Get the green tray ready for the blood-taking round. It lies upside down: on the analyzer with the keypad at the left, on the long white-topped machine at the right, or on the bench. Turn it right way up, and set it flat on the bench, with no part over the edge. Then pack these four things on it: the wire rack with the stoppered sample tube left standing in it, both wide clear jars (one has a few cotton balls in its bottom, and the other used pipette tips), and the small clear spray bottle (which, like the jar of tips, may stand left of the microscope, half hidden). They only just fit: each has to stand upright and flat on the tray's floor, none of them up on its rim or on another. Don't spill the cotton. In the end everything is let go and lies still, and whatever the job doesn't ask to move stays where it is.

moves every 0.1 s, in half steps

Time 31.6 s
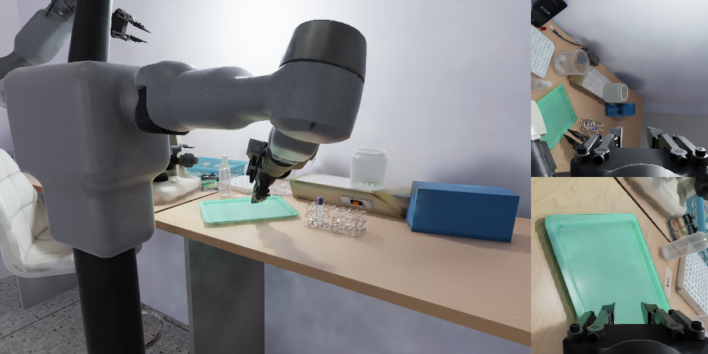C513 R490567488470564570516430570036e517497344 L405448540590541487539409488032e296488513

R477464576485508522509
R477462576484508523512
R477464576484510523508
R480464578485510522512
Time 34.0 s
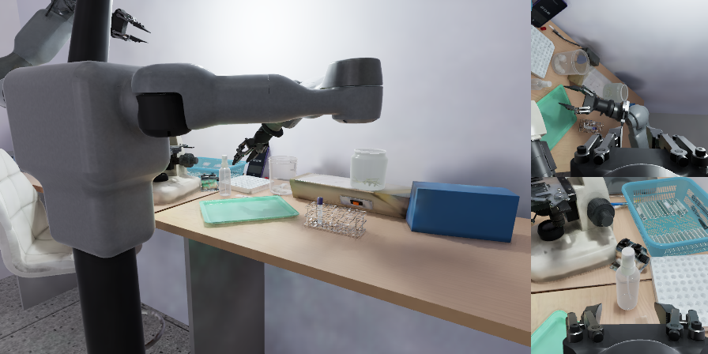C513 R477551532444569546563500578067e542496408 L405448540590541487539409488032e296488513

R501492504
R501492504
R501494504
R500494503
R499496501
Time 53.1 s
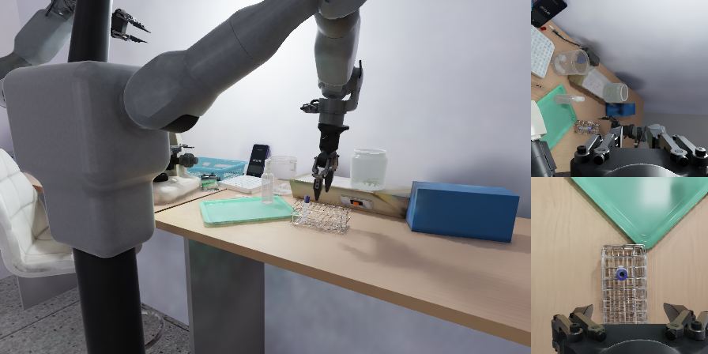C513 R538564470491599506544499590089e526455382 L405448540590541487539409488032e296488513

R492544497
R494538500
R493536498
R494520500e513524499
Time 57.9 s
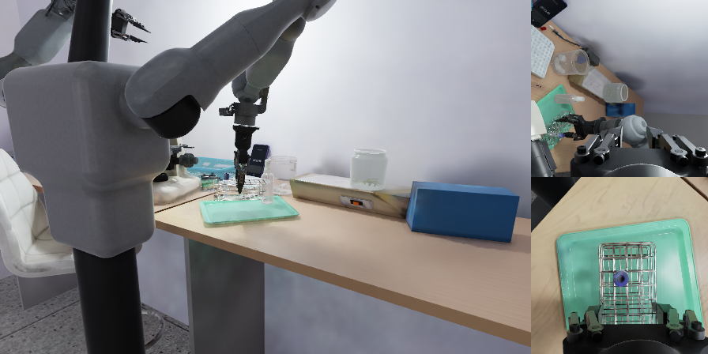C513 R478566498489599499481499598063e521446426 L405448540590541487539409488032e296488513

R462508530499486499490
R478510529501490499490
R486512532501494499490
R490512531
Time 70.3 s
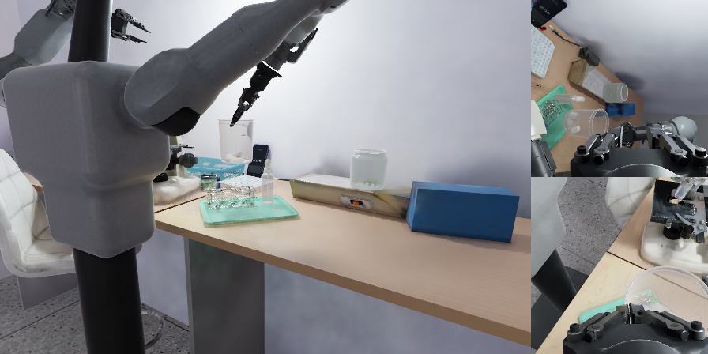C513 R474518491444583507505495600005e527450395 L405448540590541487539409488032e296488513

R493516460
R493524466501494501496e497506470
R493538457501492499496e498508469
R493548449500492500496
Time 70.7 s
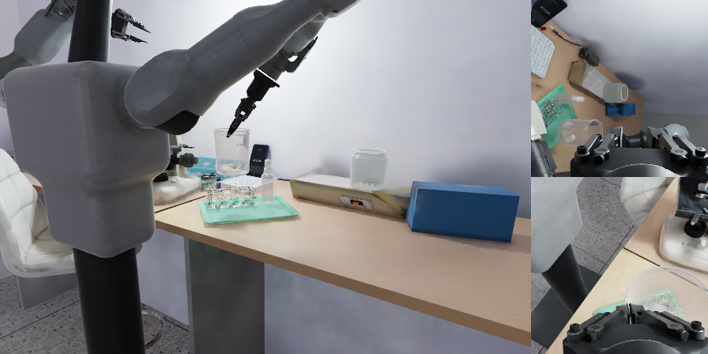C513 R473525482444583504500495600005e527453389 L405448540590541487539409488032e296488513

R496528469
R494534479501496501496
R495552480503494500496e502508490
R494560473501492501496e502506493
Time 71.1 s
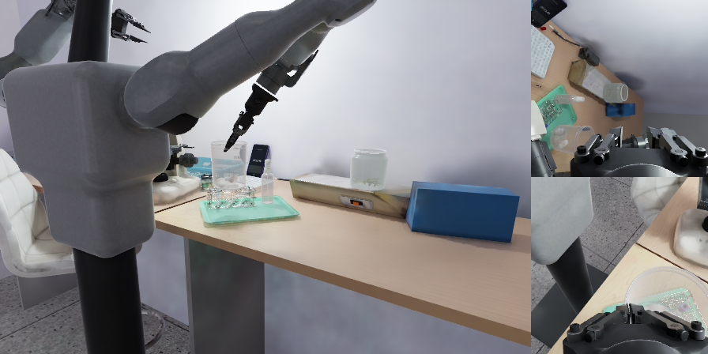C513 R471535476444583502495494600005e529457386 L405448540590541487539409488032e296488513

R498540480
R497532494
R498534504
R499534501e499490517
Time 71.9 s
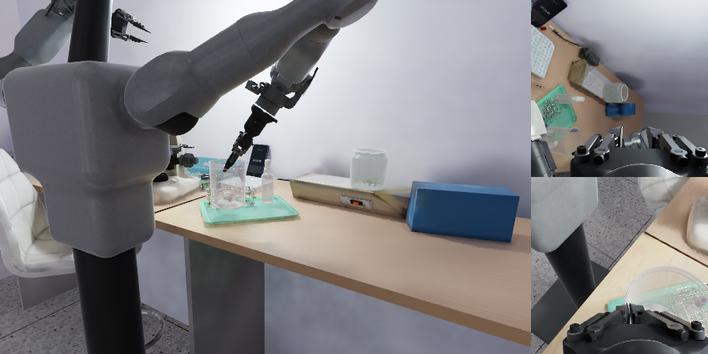C513 R471547475444583501494495600005e529457388 L405448540590541487539409488032e296488513

R500514503
R500514503e495486510
R499514501e493484510
R501508501
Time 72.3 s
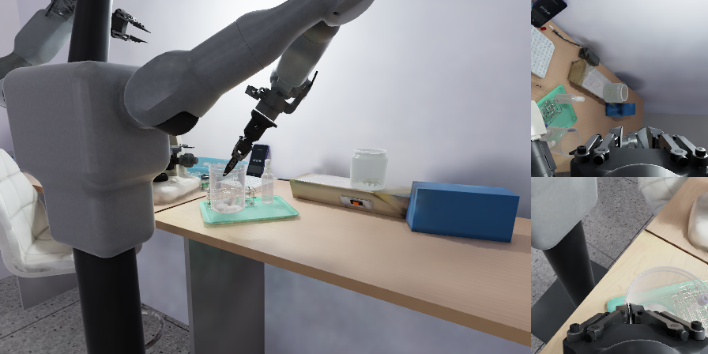C513 R471550475443582500494495600005e529455389 L405448540590541487539409488032e296488513

hold
hold
hold
hold
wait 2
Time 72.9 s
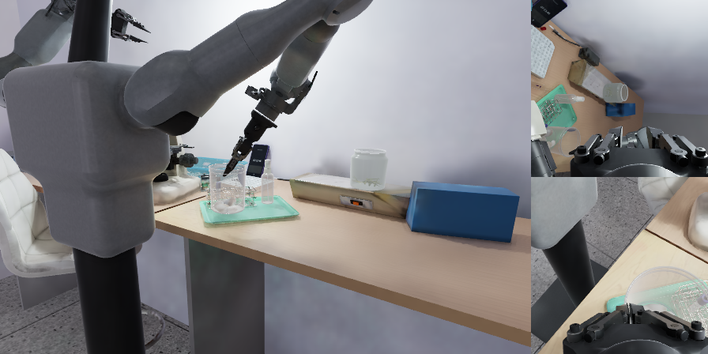C513 R471550475443582501493495600005e529455390 L405448540590541487539409488032e296488513

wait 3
R500508503
R500516503
R500518500
R499512499
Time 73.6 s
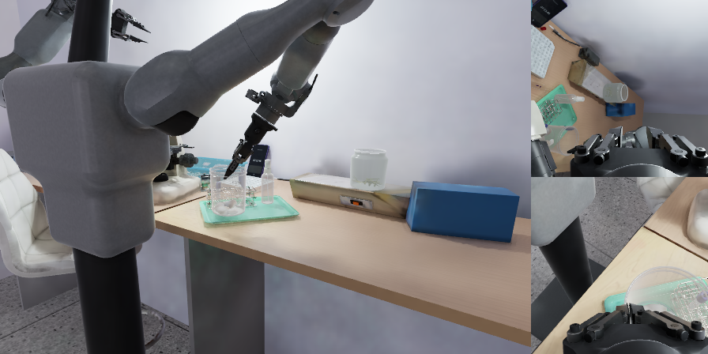C513 R471552476444583501494494600005e529455391 L405448540590541487539409488032e296488513

R499512499
R499514499
R500516497
R499516496
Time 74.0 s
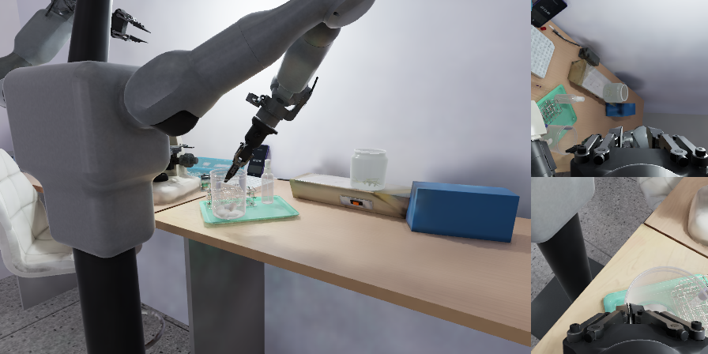C513 R471555476444583501494494600005e530456392 L405448540590541487539409488032e296488513

R497510497500498500520
R497504497500498500520
R497504497499500501516
R497502497500500500505
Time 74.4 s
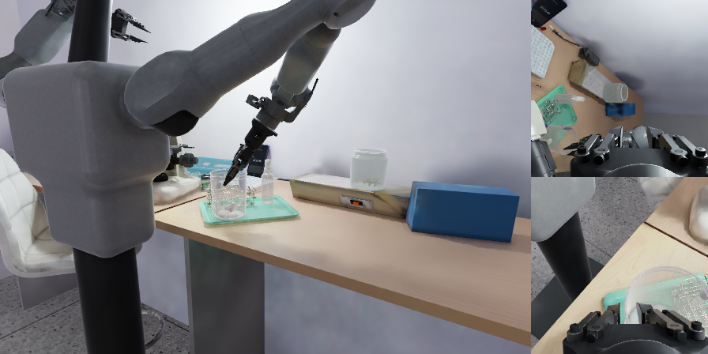C513 R471555476444583501493494600023e530456392 L405448540590541487539409488032e296488513

Re497492503
Re497492503
hold
hold
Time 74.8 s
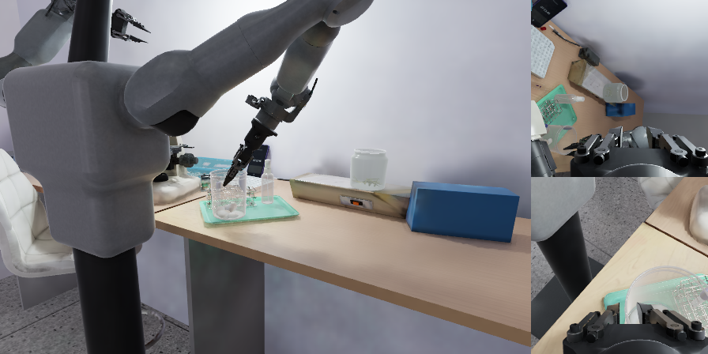C513 R471556476444583501493494600023e529455392 L405448540590541487539409488032e296488513

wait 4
R516476499
R530454500
R546444509501504499500
R552446509500506500500
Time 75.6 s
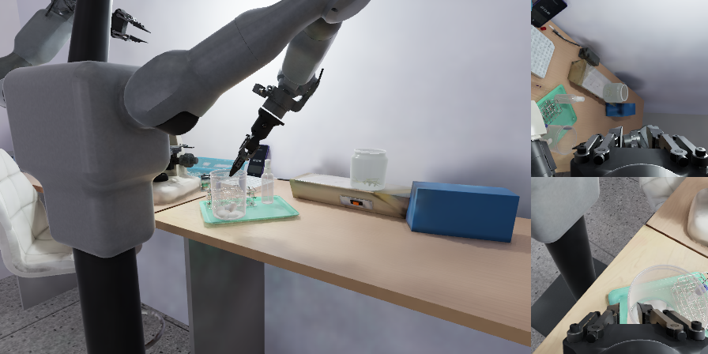C513 R477547475444583500494496600023e528454388 L405448540590541487539409488032e296488513

R562460514501516501500
R570474517501524501500
R573478514501526501500e491498470
R573478514501526501506e487490477
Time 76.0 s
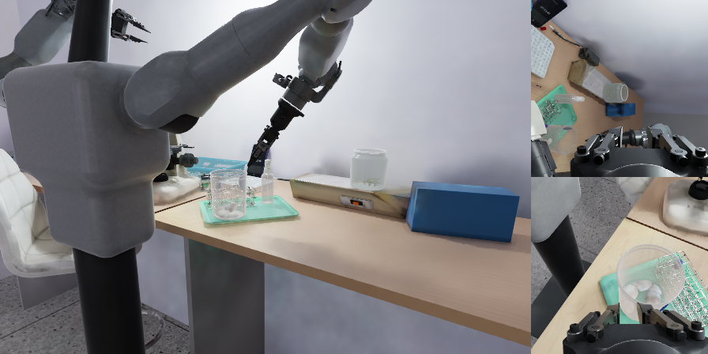C513 R490542477443582509509495600024e527455383 L405448540590541487539409488032e296488513

R576480511499526499506
R575482513497526500500
R573482514499526501505
R575482513500526503500
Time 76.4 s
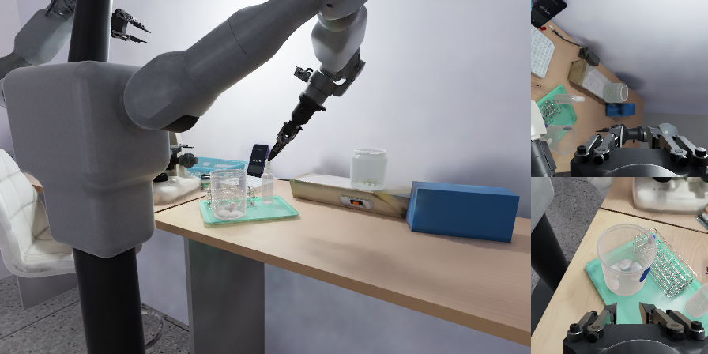C513 R505538480445582517526497596031e526455380 L405448540590541487539409488032e296488513

R573482511500526503500e493492493
R575482513499526501500e492490497
R576482511499524499500
R573482511500524500500
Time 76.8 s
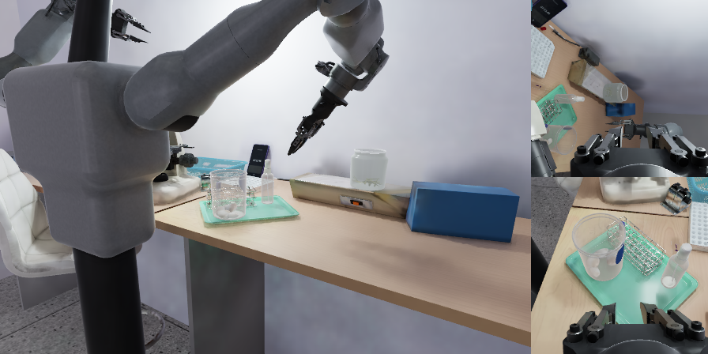C513 R519534482448582526543498590032e525454379 L405448540590541487539409488032e296488513

R573484511499526501507
R575484510499526501507
R573484508499526501500
R573484508497526500500
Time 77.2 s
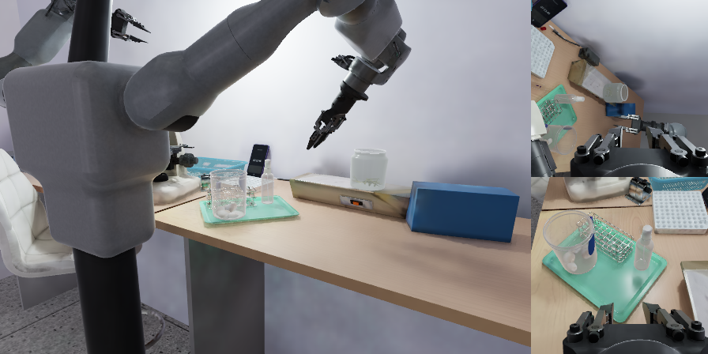C513 R533531484453581535559499581039e525454379 L405448540590541487539409488032e296488513

R575486510497524500500
R575486510499524501500e508508509
R575486510499526501500e510510507
R573484511499524501500
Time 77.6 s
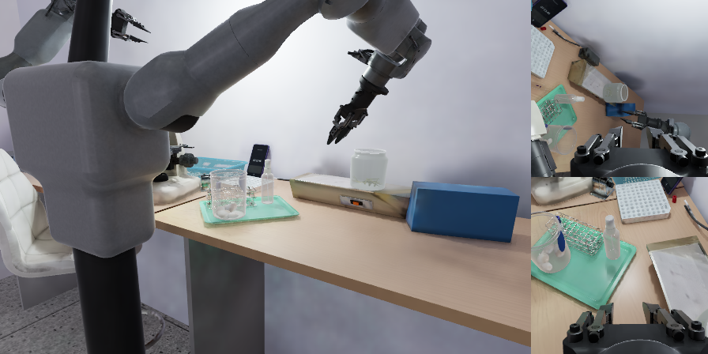C513 R548528486459581541572501570039e526455381 L405448540590541487539409488032e296488513

R570484511499524501500
R572484510499524501500
R575484510499524501500
R569486510497524500500
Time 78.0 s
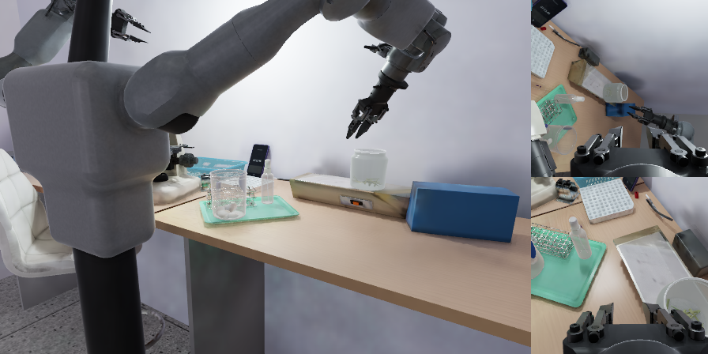C513 R562524488466581547583502556039e527454385 L405448540590541487539409488032e296488513

R544492506499516499500
R535494506500512500500e505506509
R537494504499512501500
R537494504499512501500
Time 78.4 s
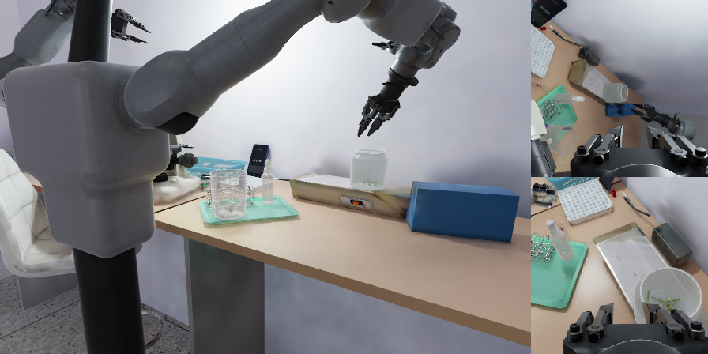C513 R570523489470582549588503548039e528455387 L405448540590541487539409488032e296488513

R528496504500510500500
R523496504500508500500
R518496502500506500500
R515496502500506500500
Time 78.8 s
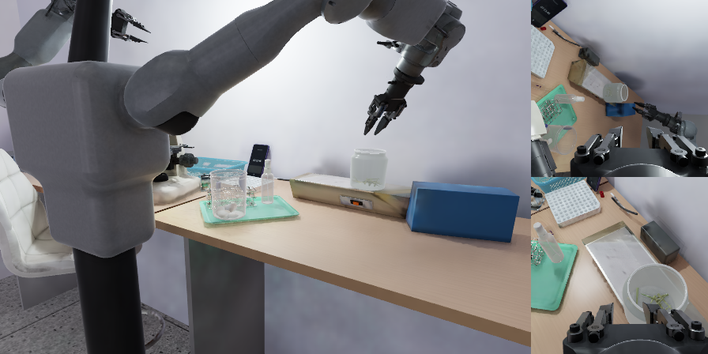C513 R574522490473582551590503544039e528455389 L405448540590541487539409488032e296488513

R515496502
R517496503500504500500
R517496503499506501500
R510498502
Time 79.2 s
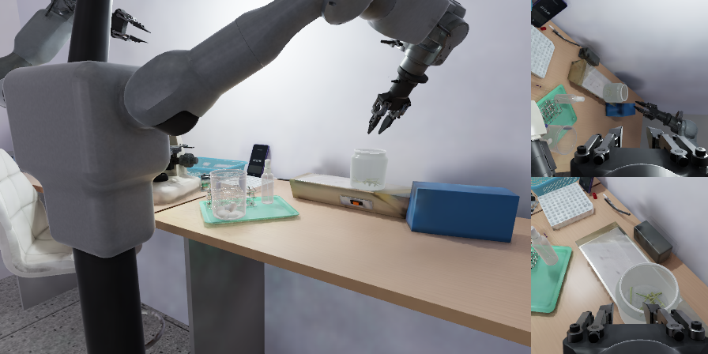C513 R577521490474582551591503541039e529455390 L405448540590541487539409488032e296488513

hold
hold
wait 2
R484520515
R469540531
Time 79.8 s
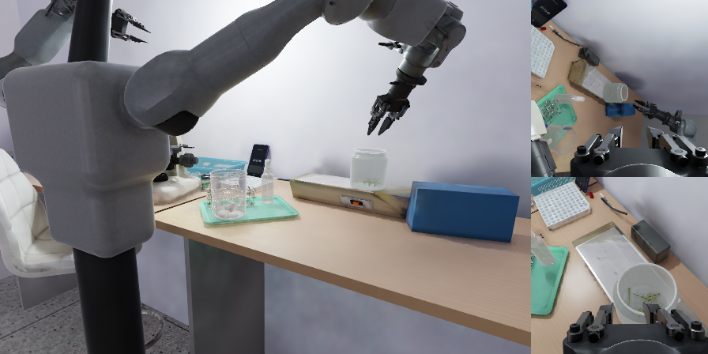C513 R576524493475582552592503540039e529455391 L405448540590541487539409488032e296488513

R462542530
R471542524
R479538522
R482536519500500500500
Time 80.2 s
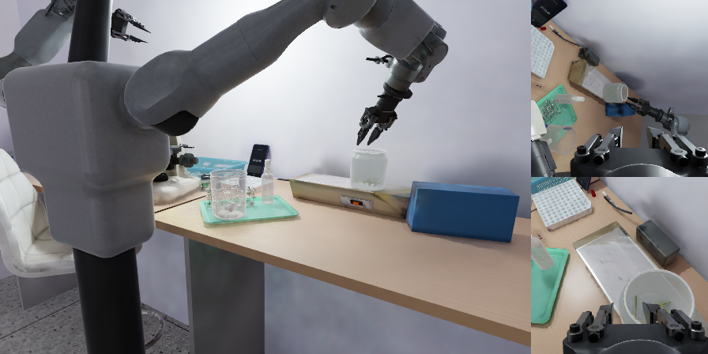C513 R571531498475582552592503540039e530456391 L405448540590541487539409488032e296488513

R488524511
R488520508
R493518510
R493518510
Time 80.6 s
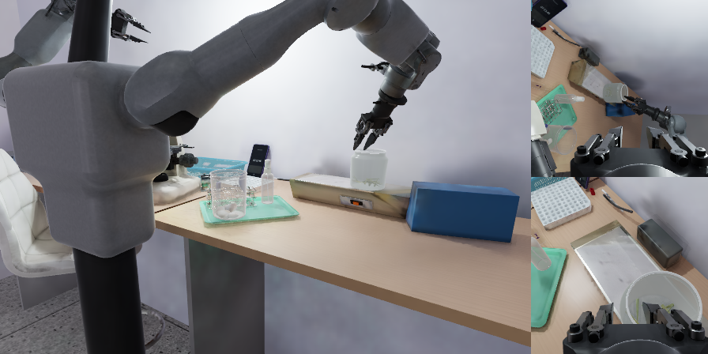C513 R570535500475582552592503540039e530457392 L405448540590541487539409488032e296488513

R494516508
R495516507
R494514505
R494514508
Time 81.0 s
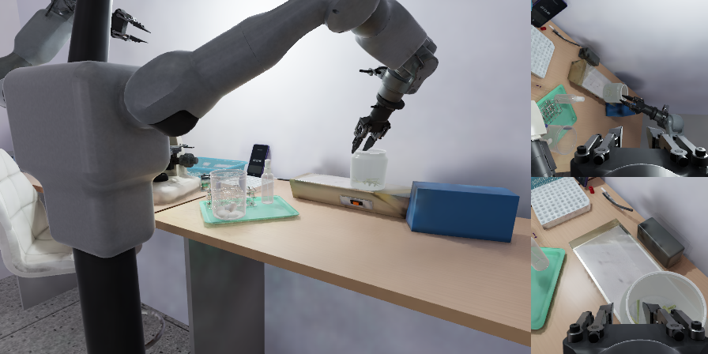C513 R569537502475582552592503540039e531457393 L405448540590541487539409488032e296488513

R494512505
R496508501500498500461
R499502501500498500461
R500502500500500500474
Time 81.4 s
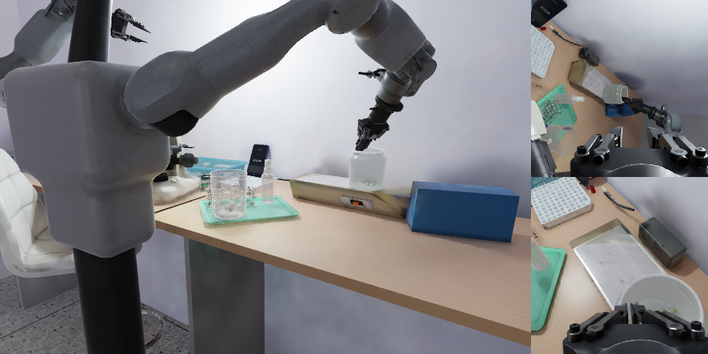C513 R568539502475582551591503540006e531457393 L405448540590541487539409488032e296488513

R500500500500500500493
R500500500500500500495
R500500500500500500495
R500500500500500500495
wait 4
R500478500
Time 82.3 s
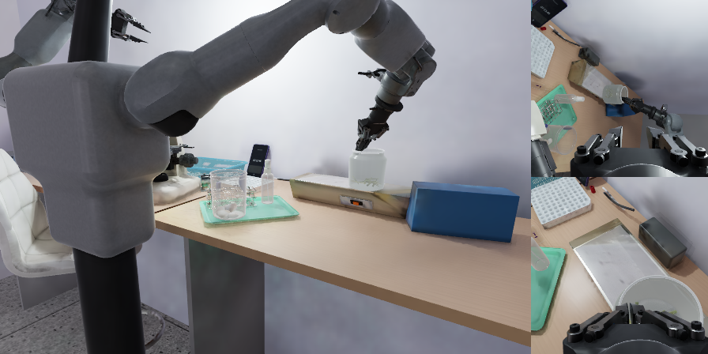C513 R568538502474582551591503540006e531457393 L405448540590541487539409488032e296488513

R499456499
R472456496501490499495
R445470491501480499495
R428482487500474500495
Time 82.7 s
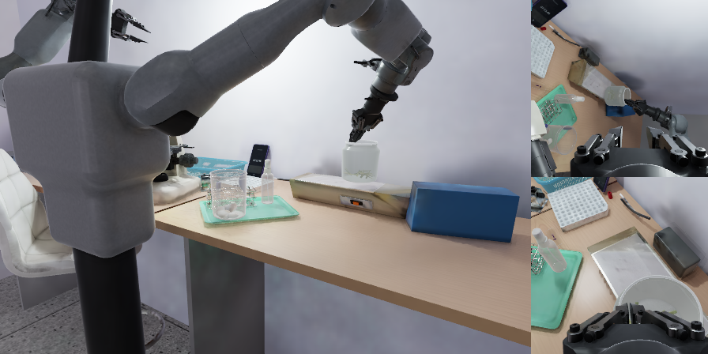C513 R561532501470582549587503549006e529455391 L405448540590541487539409488032e296488513

R452486493500484500495
R452492490500484500495
R438498483499478499495
R426500482500476500495
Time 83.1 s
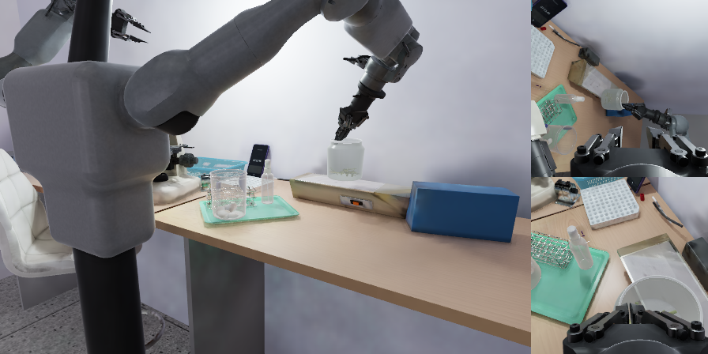C513 R549530498464582544580503561006e528453389 L405448540590541487539409488032e296488513

R447498487500482500495
R447502487500482500495
R437506485501478499495
R426506482501476501495
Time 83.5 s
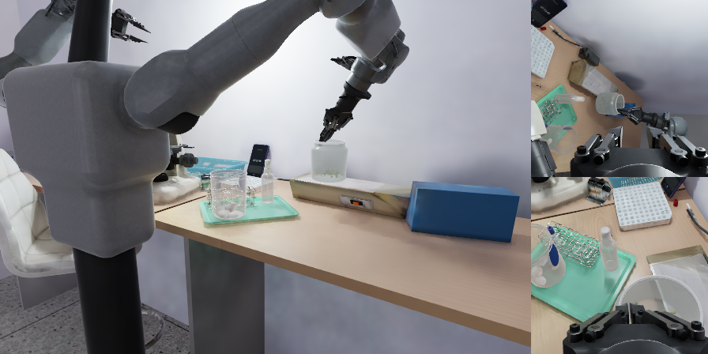C513 R537531495458582538570503571006e527453386 L405448540590541487539409488032e296488513

R448504485501482501495
R448508488500482500495
R435510486500478500495e493488501
R426510484500474500495e491486503
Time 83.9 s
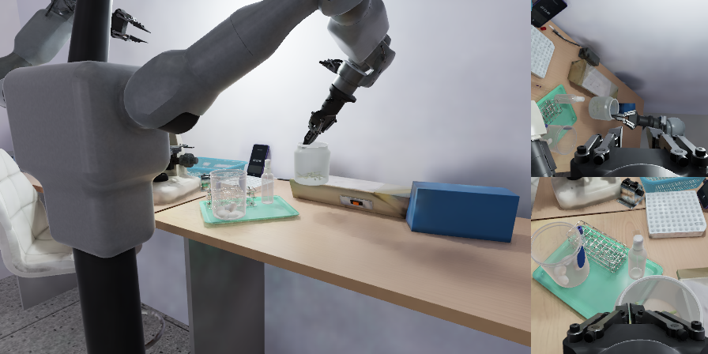C513 R525533492452582532559503581006e526452385 L405448540590541487539409488032e296488513

R448508488500484500495
R448510491500482500495
R437514493500478500495
R428518490499476501495
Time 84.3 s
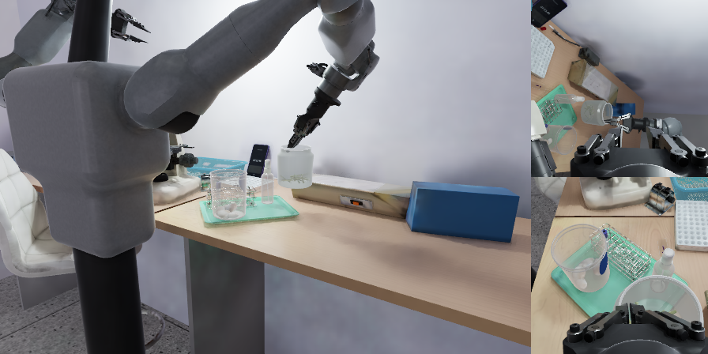C513 R513535490448582525547503588006e526451386 L405448540590541487539409488032e296488513

R447514492500482500495e492482518
R458512498499488499495e489480518
R462514500499492499495
R462512503500492500495
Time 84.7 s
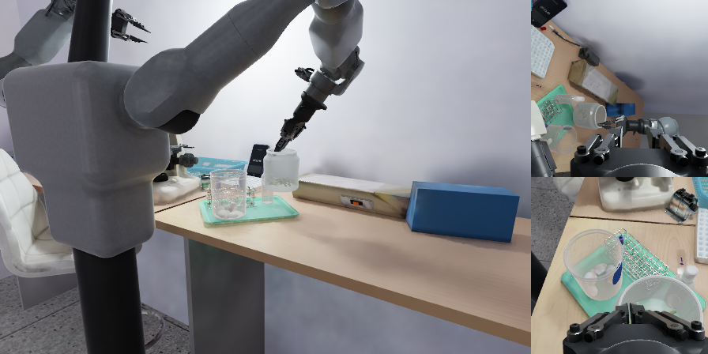C513 R505538490447582521539503592006e525449389 L405448540590541487539409488032e296488513

R469510502499494501495
R474506502500494500495
R480506502
R482506501e491484514
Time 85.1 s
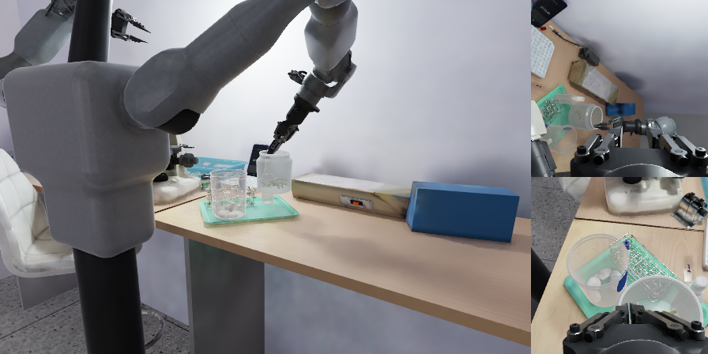C513 R500539491446582519537502593006e524448391 L405448540590541487539409488032e296488513

R484506501500496500495e490482515
R486506499
R484506501497498500495
R486502499
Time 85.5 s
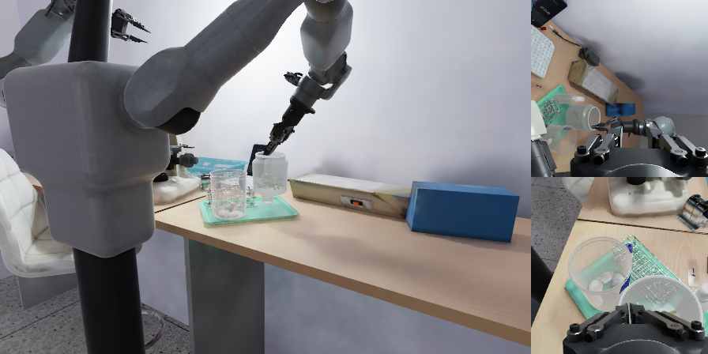C513 R497540491446582518535503594006e523446393 L405448540590541487539409488032e296488513

R494502500
hold
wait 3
R497524500
R496546501
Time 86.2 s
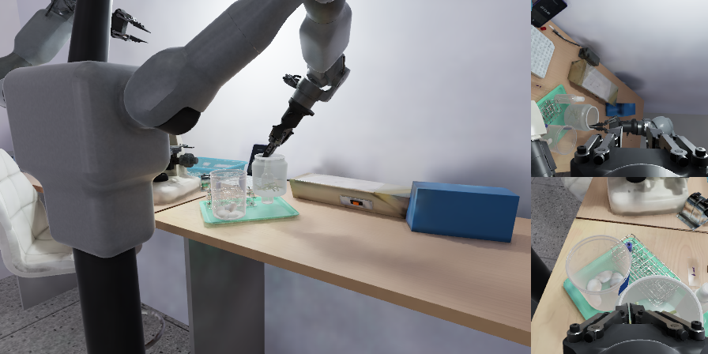C513 R497543491446582518535503594006e524446394 L405448540590541487539409488032e296488513

R494546497
R497538497
R499532499
R499528496
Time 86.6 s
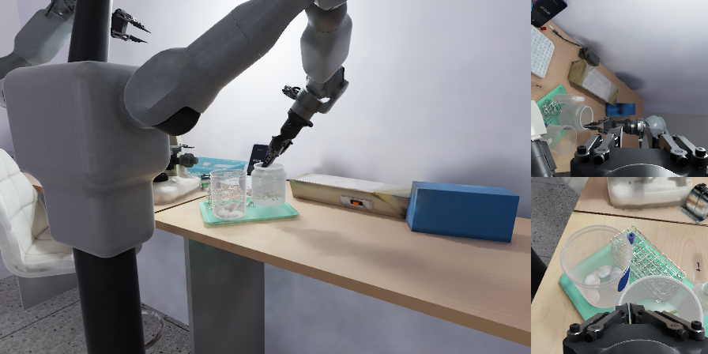C513 R496549491446582518535503594006e525448396 L405448540590541487539409488032e296488513

R499528496
R499532496
R500530497
R499536499
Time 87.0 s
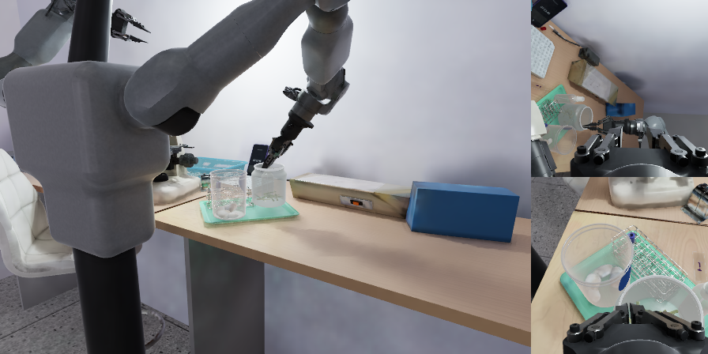C513 R497550491445582518534502594006e526448395 L405448540590541487539409488032e296488513

R499540499
R497544500
R497546503
R495542507500500500521
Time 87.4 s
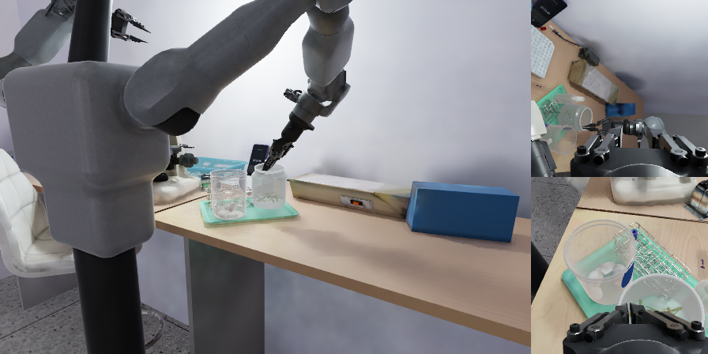C513 R497552490446582518534502594008e526449395 L405448540590541487539409488032e296488513

R495540510500500500521
R492526500497500500516
R499502499499500499505
hold
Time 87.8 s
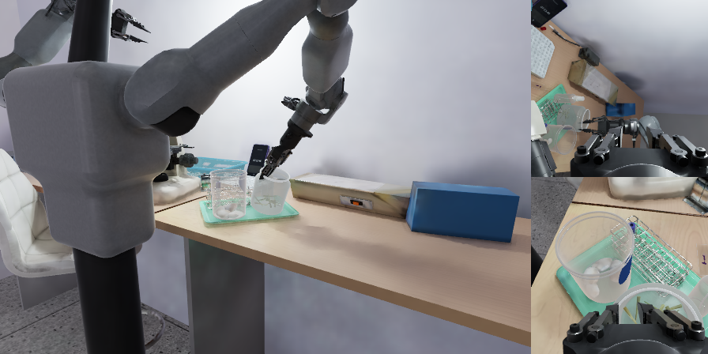C513 R496556491446582517534503594026e527450397 L405448540590541487539409488032e296488513

hold
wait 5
R513482496
R524466494
R531452496
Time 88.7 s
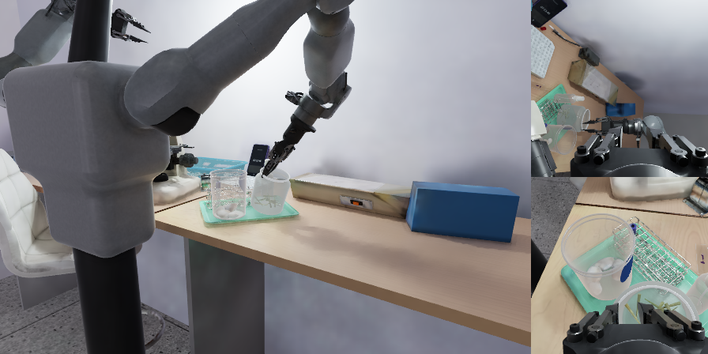C513 R499552490446582516534504594026e526449396 L405448540590541487539409488032e296488513

R530446494
R528432495
R528422495
R520452501
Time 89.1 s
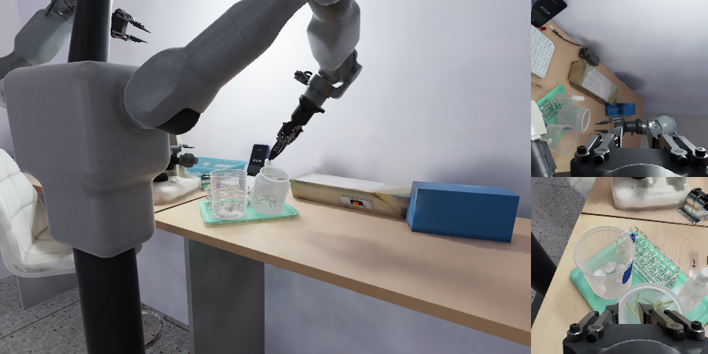C513 R504539488446582517534504594026e524447391 L405448540590541487539409488032e296488513

R510484505
hold
hold
R505524490511496506508
R511546482522494509508
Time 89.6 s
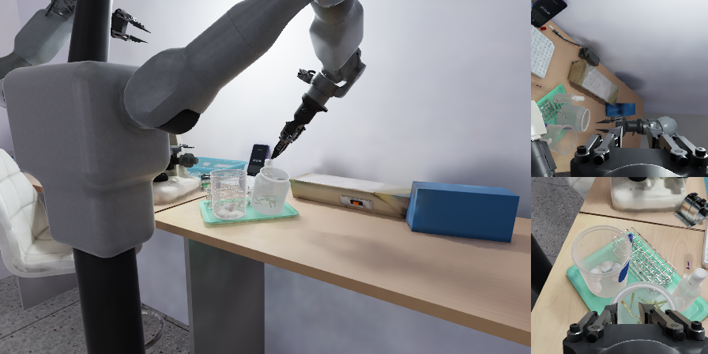C513 R506541488445581520532498595030e525450389 L405448540590541487539409488032e296488513

R508558476522494512514
R499550482519494512510
R498532489512498508506
R489524497506500503500
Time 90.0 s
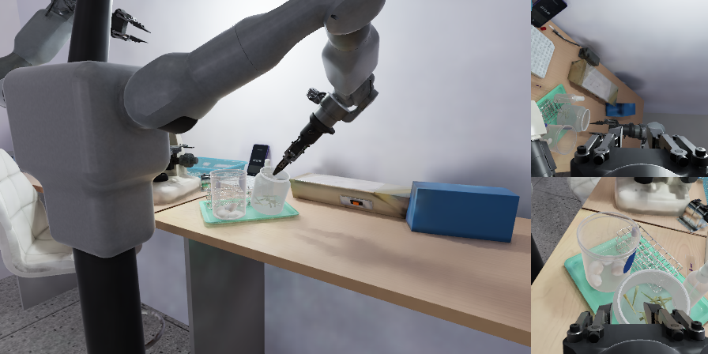C513 R507549485440575528530489595041e529460381 L405448540590541487539409488032e296488513

R483520505
R481522504e510522499
R483520502e511524498
R484514504
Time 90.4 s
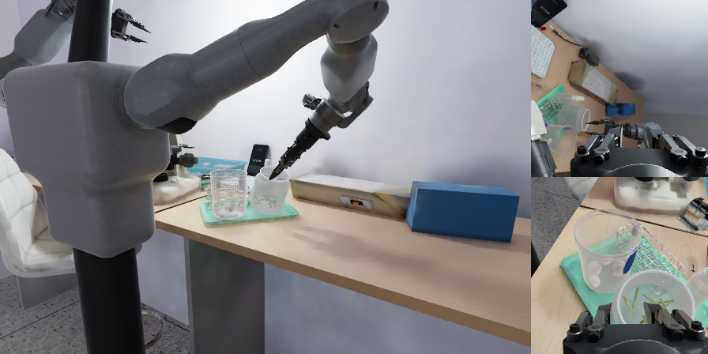C513 R504553486440575528530488595041e531463381 L405448540590541487539409488032e296488513

R487514504
R489514502
R487514501
R489512502
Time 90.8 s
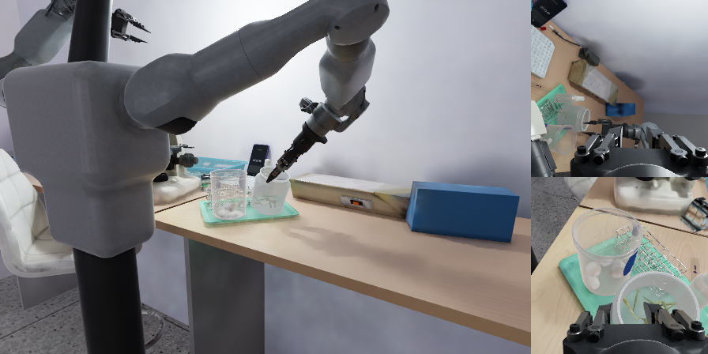C513 R502555487440575528530488595041e531464381 L405448540590541487539409488032e296488513

R493508501501498501460
R496504498501498501460e504510499
R499502499500500500471
R500502500500500500491
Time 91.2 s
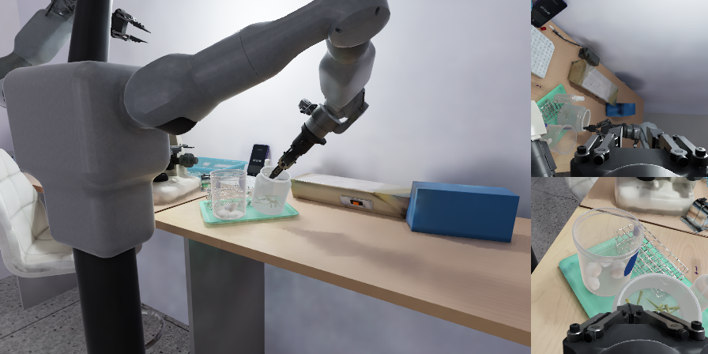C513 R502555487439574528529488595002e532464382 L405448540590541487539409488032e296488513

hold
hold
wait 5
R504492496494502497498
R509484492492502494498
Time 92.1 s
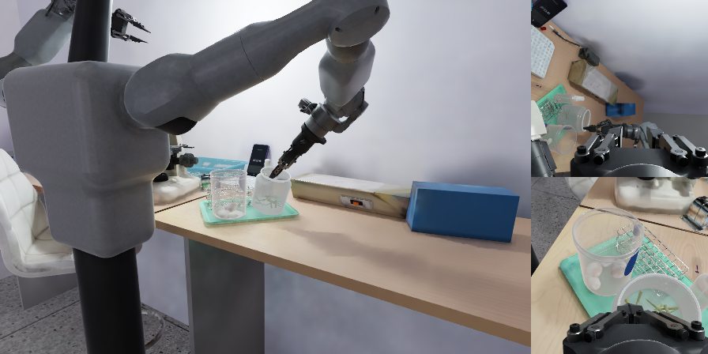C513 R502555486440575527530490595002e531463382 L405448540590541487539409488032e296488513

R509484497488500487498
R503488509487500483498
R492494512485498481498
R487498512487498483498
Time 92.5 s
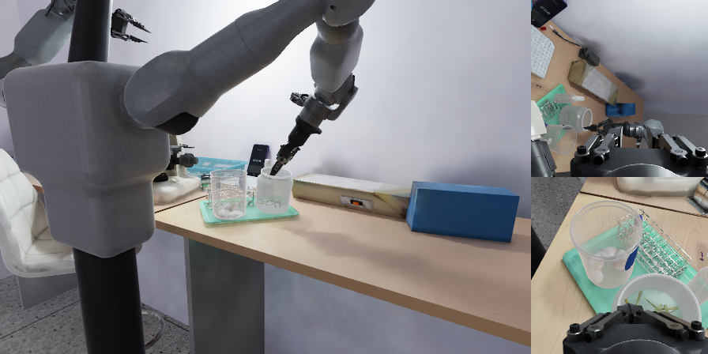C513 R502554487449584519529497596002e528455388 L405448540590541487539409488032e296488513

R487498512488498484498
R491498508495498491498
R493498510496498493498
R493500510492500491498
